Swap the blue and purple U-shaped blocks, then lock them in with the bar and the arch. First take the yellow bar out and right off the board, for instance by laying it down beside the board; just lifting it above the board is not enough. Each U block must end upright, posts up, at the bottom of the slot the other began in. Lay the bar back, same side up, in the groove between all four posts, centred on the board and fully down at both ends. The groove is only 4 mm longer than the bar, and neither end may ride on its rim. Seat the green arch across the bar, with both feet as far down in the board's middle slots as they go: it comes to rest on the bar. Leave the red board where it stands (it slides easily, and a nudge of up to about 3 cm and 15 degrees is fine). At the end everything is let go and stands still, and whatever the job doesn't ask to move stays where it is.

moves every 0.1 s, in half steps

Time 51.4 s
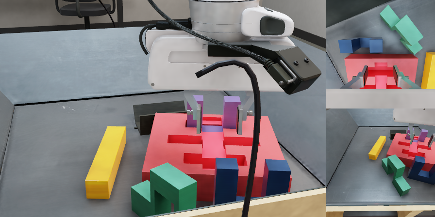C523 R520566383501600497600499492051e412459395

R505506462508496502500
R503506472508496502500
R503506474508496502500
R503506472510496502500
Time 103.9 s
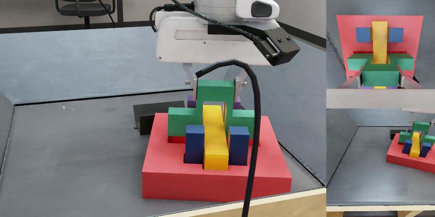C523 R522565414499600500600501493061e413461405

R504520501
R504516501
R504514501
R504514501
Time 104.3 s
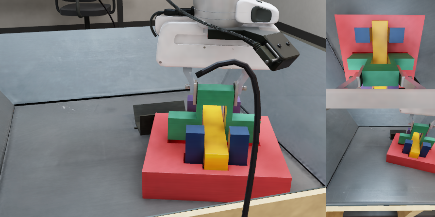C523 R522567414499600501600501493061e414462405

R504512501
R504510501
R504508501
R504508501
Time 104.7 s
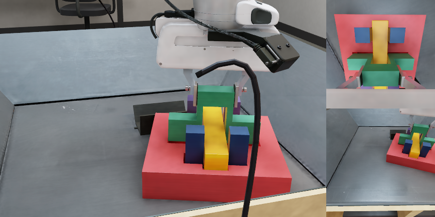C523 R522568414499600500600501493061e414462405

R504506501
R502506500
hold
hold
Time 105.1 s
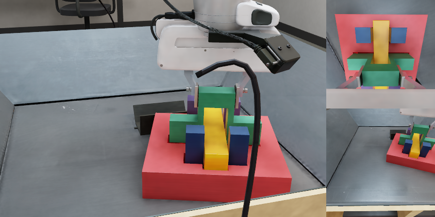C523 R523568414500600500600500493061e414462405

hold
R500508500
R500514500500500502490
R500516500
R500522502
R498528501
R498528501
R498534501
R498540501
R498542501
R498548501
R498554501
R498554501
R498560501
R500500500500500500490
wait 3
R498494500
R494490500
R494490500
R494490500
R494490500
R494490500
R496492501
R496492501
R496494501
R496496501
R496500499
R496502499
R496502499
R496504499
R496504499
R496504499
R496504499
R496504499
hold
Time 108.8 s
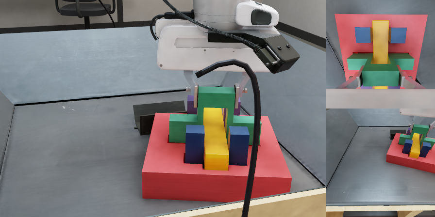C523 R523568414500600500600500493061e414462405

hold
hold
R498506500
R498512500
R498514500
R498520500
R498526500
R498528500
R496534499500502502490
R496540499
R496542499
R496548499
R496554501
R496554501
R500500500500500500490
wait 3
R498496500
R496490499
R496490499
R496490499
R496490499
R499490498
R499494498
hold
R498502500
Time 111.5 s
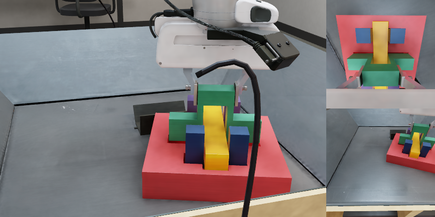C523 R522567414500600500600500493061e413461405

R500504500
R500506502
R502506500
R502506500
R504506501
R504506501
R504506501
R504506501
R504506501
R504506501
R504506501
R504506501
R504506501
R504506501
R504504501
R504502501
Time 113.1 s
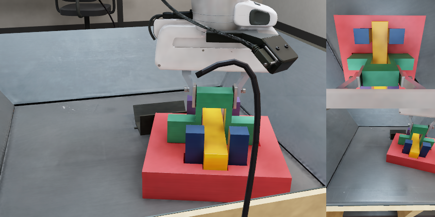C523 R522568414499600500600501493061e413462405

R506500501
R506500501
R506500501
R506500501
R506500501
R504500501
hold
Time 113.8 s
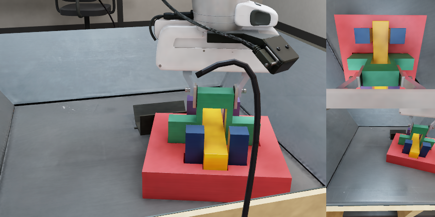C523 R522568414500600500600500493061e414462405

hold
R502504500
R500510500
R500512500
R498516500
R498518500501502502490
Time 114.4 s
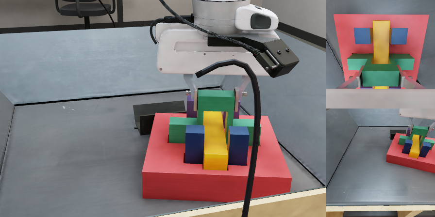C523 R523570414500600500600500493061e414463405

R498514500
R498516500
R498516500
R498512500
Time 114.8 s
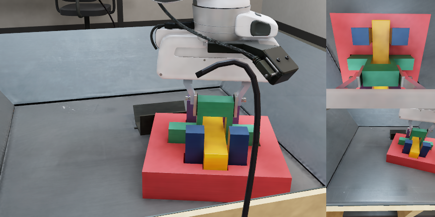C523 R522572414499600500600501493061e415464405

R498514500
R498516500
R498512500
R498514500
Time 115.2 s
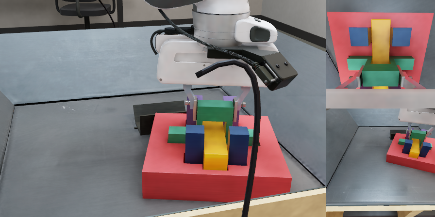C523 R522575414499600500600501493061e416465405

R498516500
R498514500
R498516500
R498516500
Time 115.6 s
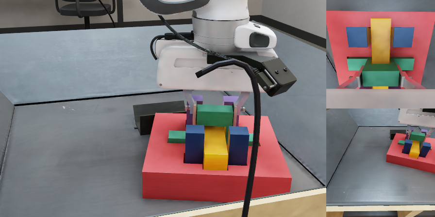C523 R522577414499600500600501493061e417466405

R498514500
R498512500
R498510500
R498510500
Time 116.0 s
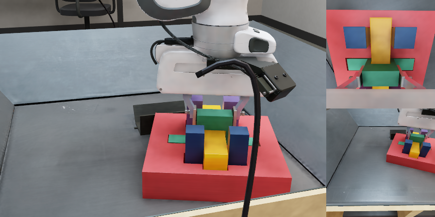C523 R522579414499600500600501493061e417467405

R498510500
R498510500
R498510500
R498510500
R498510500
R498510500
R498510500
R498510500
R496510501
R496506501
R496502501
R496502501500502500518
R496502501500502500518
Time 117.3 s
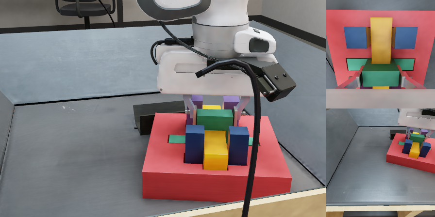C523 R522579414499600500600501493069e417467405

R496502501500502500515
R496498501
R498492500
R498488500
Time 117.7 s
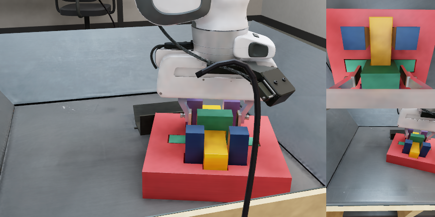C523 R522581414499600500600501493077e418468405

R498488500
R488480499
R478474498
R474448497
R471426499
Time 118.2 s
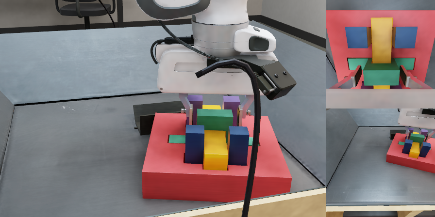C523 R523577414501600500600499493077e416466405

R471408499
R469396498
R469406498
R471420499
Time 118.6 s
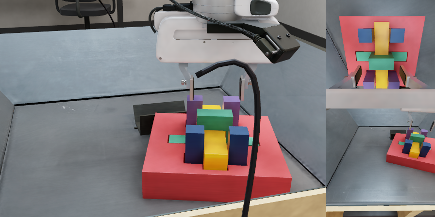C523 R523563414502600500600498493077e412460405

R471452499500500506500
R473480499500500506500
R475498500500500506500
R477506500500500506500
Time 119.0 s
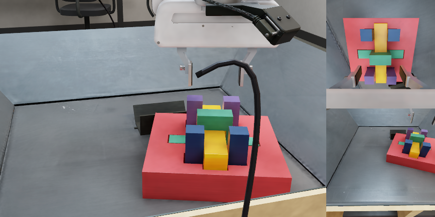C523 R522558414501600500600499493077e410457405

R478504498
R482502499
R484500500
R487496501
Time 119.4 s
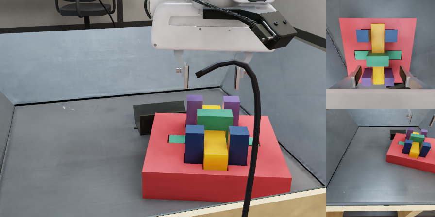C523 R520560413499600500600501493077e410457405

R492494500
R496494501
R498496501
hold
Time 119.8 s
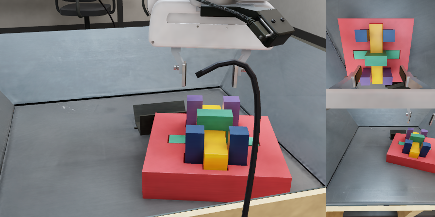C523 R519559413499600500600501493077e409456405

hold
hold
hold
hold
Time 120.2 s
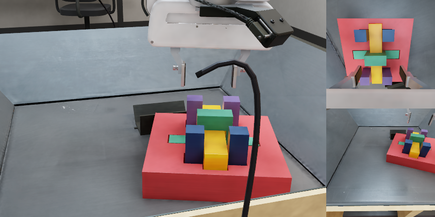C523 R519559414499600500600501492077e409456405

hold
hold
hold
hold
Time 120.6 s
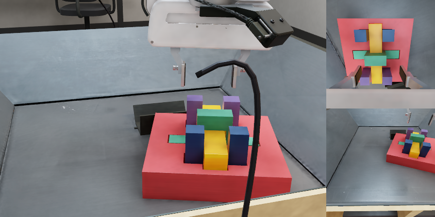C523 R519559414499600500600501492077e409456405

hold
hold
hold
hold
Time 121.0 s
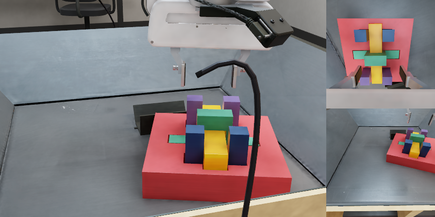C523 R519559414499600500600501492077e409456405

done
